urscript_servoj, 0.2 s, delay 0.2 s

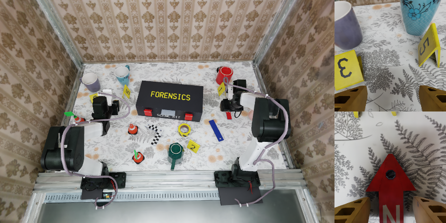R joints -7 104 57 -21 -2 -4, 381 -331 13, 36 -1 -93, 0 -100 1, 41. L joints -5 84 26 28 -8 2, 382 312 86, 86 10 -50, 6 -99 -9, 50. Camera -159 8 901, 51 0 -86, -1 -100 -1
servoj([-0.1223, 1.8089, 0.9893, -0.3700, -0.0305, -0.0785]) # right
rq_move(141) # right
servoj([-0.0928, 1.4640, 0.4575, 0.4922, -0.1355, 0.0395]) # left
rq_move(118) # left

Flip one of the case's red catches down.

servoj([-0.0880, 1.6288, 1.0321, -0.6007, -0.0155, -0.0390]) # right
rq_move(138) # right
servoj([-0.2253, 1.3704, 0.7212, -0.0267, -0.1634, -0.0906]) # left
rq_move(152) # left
